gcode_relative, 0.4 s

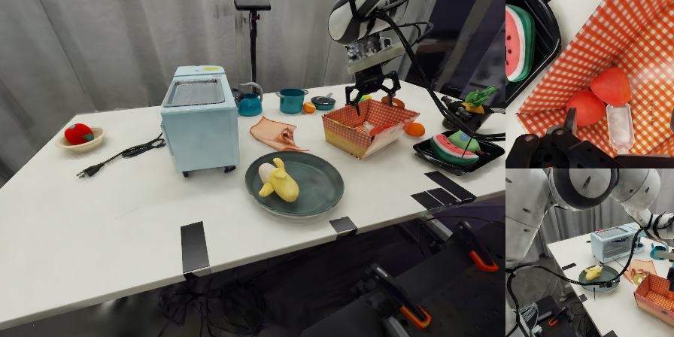R 572 -233 105, -40 -19 -90, 54 74 -40, 89. Camera 133 389 387, 73 -30 -62, -40 -92 -3

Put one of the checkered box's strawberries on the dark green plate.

G91 G1 X-6.8 Y-4.6 Z-20.9 A-1.2 B0.7 C-3.6 S88.3
